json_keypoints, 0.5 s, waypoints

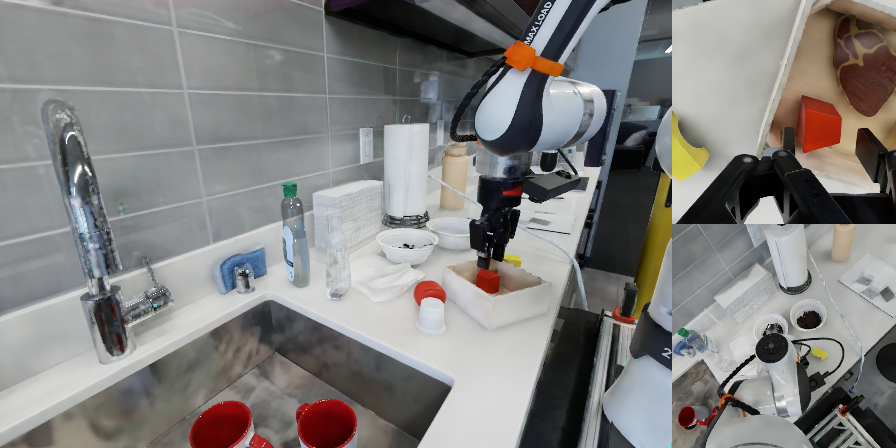R 269 -174 74, 0 0 -100, 19 98 0, 46. Camera 97 456 353, 65 -70 -31, -74 -67 -4
{"arm": {"points": [269.6, -173.7, 194.3, 263.1, -206.1, 74.4, 275.8, -141.4, 74.3]}}

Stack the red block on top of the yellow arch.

{"arm": {"points": [273.9, -171.8, 158.3, 267.2, -204.2, 38.3, 279.9, -139.1, 38.3]}}
